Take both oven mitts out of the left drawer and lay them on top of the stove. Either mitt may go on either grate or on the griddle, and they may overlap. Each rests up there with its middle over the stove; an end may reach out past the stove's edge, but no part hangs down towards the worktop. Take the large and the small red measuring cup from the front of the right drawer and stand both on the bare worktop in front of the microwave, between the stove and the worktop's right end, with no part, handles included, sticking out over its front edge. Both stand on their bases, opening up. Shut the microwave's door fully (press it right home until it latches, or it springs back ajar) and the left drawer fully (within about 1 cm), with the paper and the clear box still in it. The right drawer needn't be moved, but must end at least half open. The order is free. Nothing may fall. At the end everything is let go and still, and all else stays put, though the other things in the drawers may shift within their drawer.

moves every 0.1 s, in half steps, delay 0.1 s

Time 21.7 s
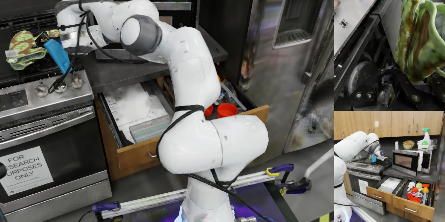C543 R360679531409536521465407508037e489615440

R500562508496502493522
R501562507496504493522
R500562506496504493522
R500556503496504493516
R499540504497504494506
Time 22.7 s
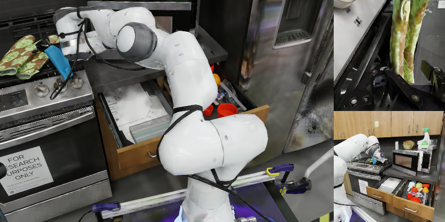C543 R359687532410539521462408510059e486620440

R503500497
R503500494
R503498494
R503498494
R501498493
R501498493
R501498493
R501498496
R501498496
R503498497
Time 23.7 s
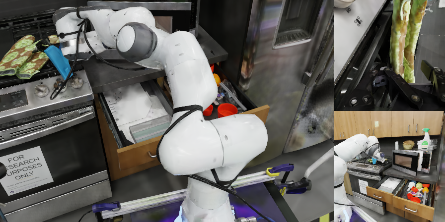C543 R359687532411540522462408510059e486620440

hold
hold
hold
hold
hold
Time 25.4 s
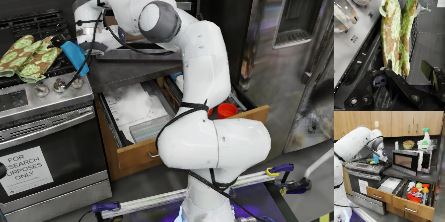C543 R378681531412540524460408506059e503606442

R593490503527498482500
R596490506528498480500
R568492503523498486500
R568490503523498486500
R571488506525498483500
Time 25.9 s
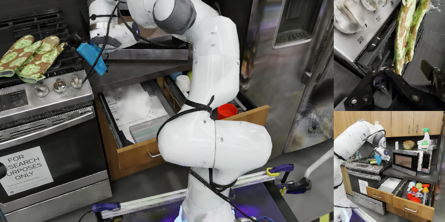C543 R395680532416545530451413493059e512598439

R582486512530498482500
R561486510521498487500
R565484514523498486500
R571484517524496485500
R581484521528498483500
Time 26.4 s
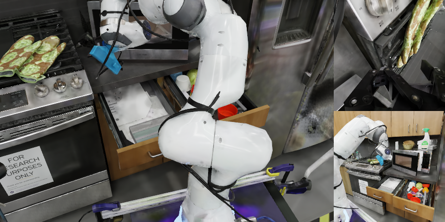C543 R407680534420548535444419483059e518594437

R559484517523498489500
R561484521523498486500e513474479
R565484526524498485500e507474479
R573482531527498482500
R555482527523498486500
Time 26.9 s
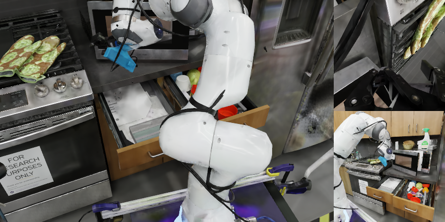C543 R422680537425551542436429472059e523590434

R559482531523498486500
R565484537524498485500
R575486544526498480500
R555486535520498486500
R556486540521498484500
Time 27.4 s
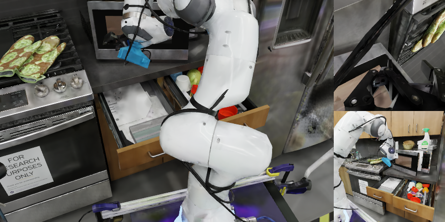C543 R435679542430553548430439464059e525587432

R558488544523498483500
R569488553524498479500
R551486545518498484500
R552486550521498484500
R556486557523498483500
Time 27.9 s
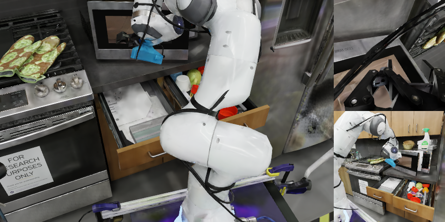C543 R448680548435555553424450459059e528586431

R568486565524498479500e494506506
R549486555521498484500e492506506
R549486558521498484500
R549486561523496483500
R555486567524496482500
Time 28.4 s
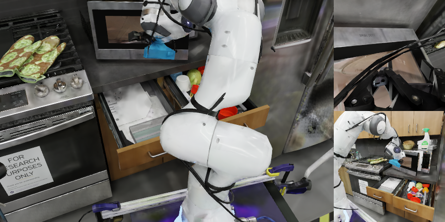C543 R461680555442556559419464454059e529586431

R562486574526496480500
R563488578524496479500
R552492572521494482500
R548496576520494483500
R548500582521494484500
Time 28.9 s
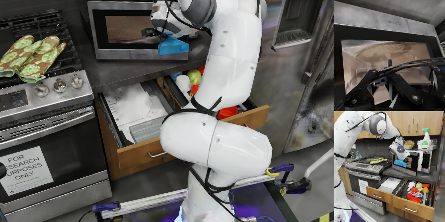C543 R476678564449556565415479451059e530587431

R541502581520494486500
R541504589518494487500
R541506595517496489500
R532504592516496490500
R532504598516498493500
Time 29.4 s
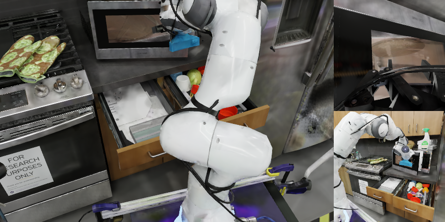C543 R486678573453555569414491449059e532590434

R534504602514498494500
R528506596513498496500
R521506595510500499500
R513508589508500500500
R507508583508500500500
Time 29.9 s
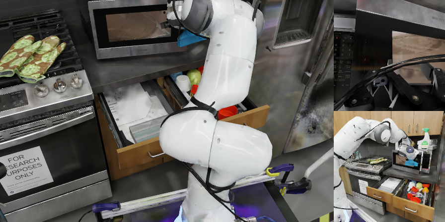C543 R496678585457553573413499450059e532597439

R500508574507498499500
R497508565506498500500
R494508559504498501500
R491508554504496501500
R490508549504496501500
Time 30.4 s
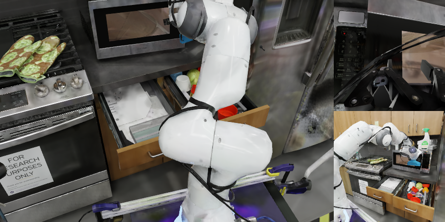C543 R499678594459551575412500452059e529604443

R489508545504496501500
R489510542
R490510541
R487512535
R487512530
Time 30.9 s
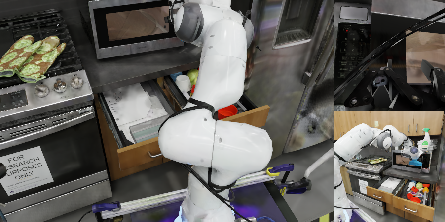C543 R500677599459551576412500453059e528608445

R484512524
R484510521
R483510520
R484510518
R487508518
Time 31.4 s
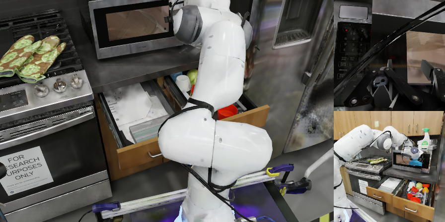C543 R500678600458550576412500452059e527610446

R493502516
R499494513
R501490507
R503490503
R503492500
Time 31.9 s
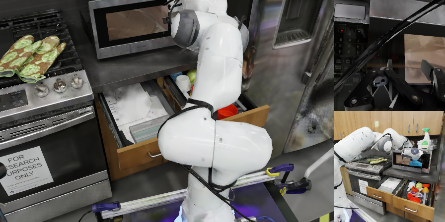C543 R498680602457550575413500451059e526613447

R501494499
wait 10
R497498503
R496498507500502500500
R493498513
R491500520
R489500525503502500500
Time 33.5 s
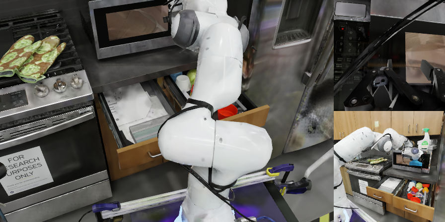C543 R498679603458550576413500451059e526613447

R487502530
R489504528
R487506530
R487506530503502500500
R487506527
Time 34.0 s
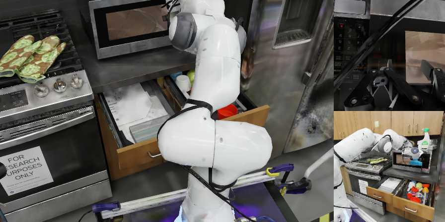C543 R498678605458550576412500452059e524616448

R489506528
R486506531503502500500
R487506530
R487506527
R490506524
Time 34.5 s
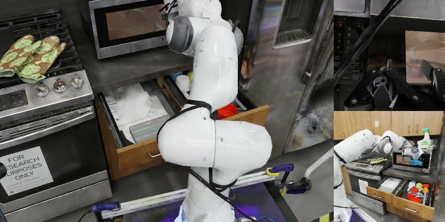C543 R497678606459550576412500453059e523618449

R490506521
R491506520
R490506518
R490506518
R490506518
R490506518
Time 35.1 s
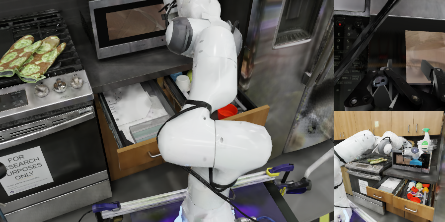C543 R497678607459550576412500453059e522619449

R490506518
R494510514
R500512511
R503506508
R503500506
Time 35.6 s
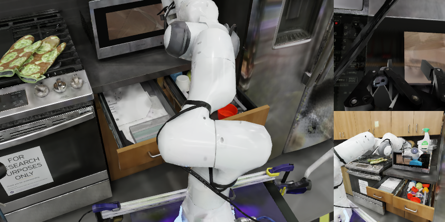C543 R495679609459549577412500453059e521622450

R501494504
R500500500
R500500500
hold
hold
hold
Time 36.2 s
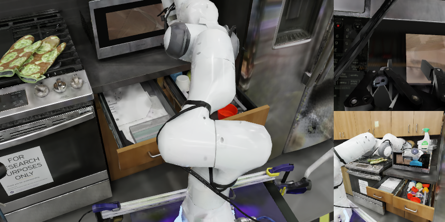C543 R496680609459549577412500453059e521623450

hold
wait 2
R510498473497500497500
R521498448494502497500
R534506421489504494468
R547508400484506493468
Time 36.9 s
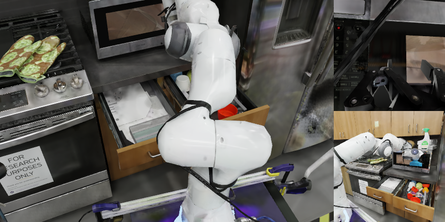C543 R497681608459549577412500453058e522621449

R548506393482506490471
R550514386479506487481
R550522380477508486491
R554530376476508484500
R544524397480506486500
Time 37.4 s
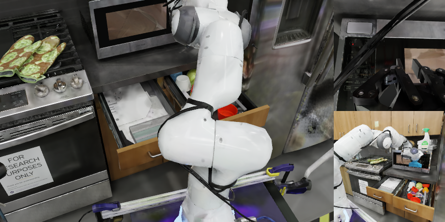C543 R504685596464557574410499456027e526609445

R550524397479508487500
R555526394477510486500
R564530386475512486500
R551520404479512487500
R551520401479512487500
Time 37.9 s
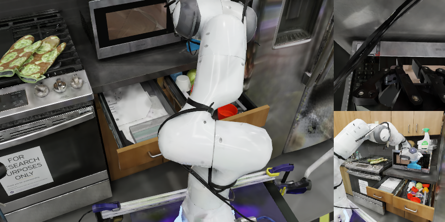C543 R510691585468565569409500458027e527600441

R551522398477512486500
R558528388476512484500
R548518407480512486500
R550518403482512487500
R553522400479512487500
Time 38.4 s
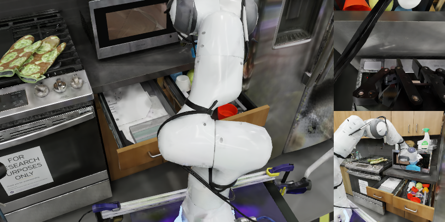C543 R517697573475575562408501462027e526594437

R560528390477514486500
R550518408483512489500
R547518405483510489500
R550522403483512489500
R557528393480512489500
